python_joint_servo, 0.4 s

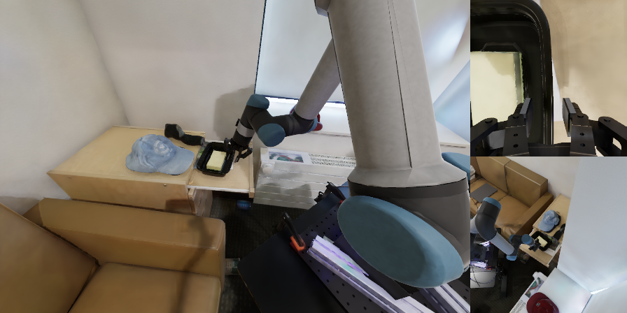R joints -192 -49 124 -174 -76 33, 548 78 12, 20 20 -96, -67 -69 -28, 31. Camera 73 411 500, 62 -45 -64, -55 -83 5
arm.servo_j([-3.353, -0.857, 2.162, -3.037, -1.330, 0.578])
arm.gripper.move(0.031)

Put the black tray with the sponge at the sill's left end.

arm.servo_j([-3.349, -0.833, 2.153, -3.048, -1.333, 0.583])
